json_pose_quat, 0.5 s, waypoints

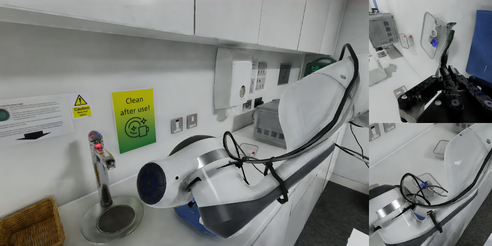R 497 282 151, 33 -75 -57, -2 59 -80, 7. Camera 144 650 537, 75 -59 -31, -62 -79 0
{"arm": {"position": [0.497, 0.282, 0.151], "rotation": [0.145, -0.086, 0.881, -0.442], "gripper": 0.007}}

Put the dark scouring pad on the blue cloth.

{"arm": {"position": [0.492, 0.345, 0.094], "rotation": [0.123, -0.105, 0.876, -0.454], "gripper": 0.000}}
